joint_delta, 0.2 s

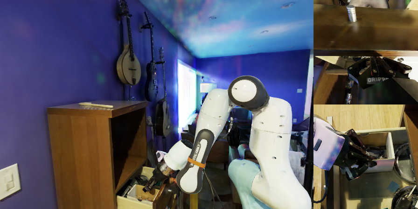R joints 46 -7 -57 -166 -14 202 -2, 491 -29 174, 64 6 -77, -9 100 0, 3. Camera 119 612 699, 41 -90 -12, -91 -41 -3

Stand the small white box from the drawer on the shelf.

R460478547498535480466499
